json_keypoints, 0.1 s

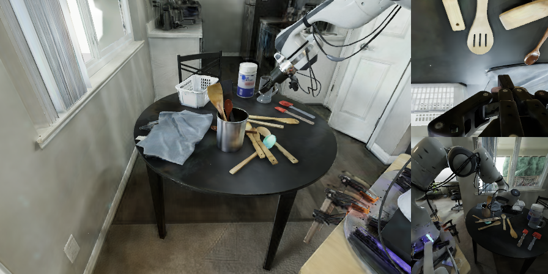R 734 -204 173, 48 38 -79, -55 83 6, 0. Camera 74 645 616, 65 -51 -56, -61 -79 1
{"arm": {"points": [675.9, -248.7, 267.7, 739.5, -211.9, 172.2, 728.5, -195.3, 173.4]}}

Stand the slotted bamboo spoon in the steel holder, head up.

{"arm": {"points": [675.3, -247.5, 266.9, 749.1, -228.0, 169.6, 716.2, -177.9, 173.2]}}
